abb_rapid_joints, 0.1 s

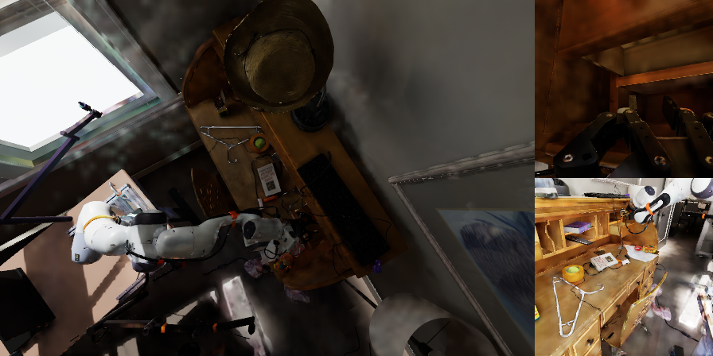R joints -47 54 6 -66 -31 178 26, 711 -622 300, 61 -58 -53, 69 73 0, 32. Camera 595 -426 1302, 10 12 -99, 74 -67 0
MoveAbsJ [-47.3,54.2,5.6,-66.5,-30.5,178.3,26.2], vmax, fine, tool0;
g_MoveTo 31.8;

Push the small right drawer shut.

MoveAbsJ [-65.9,44.9,22.4,-90.7,-37.8,186.6,16.5], vmax, fine, tool0;
g_MoveTo 40.6;
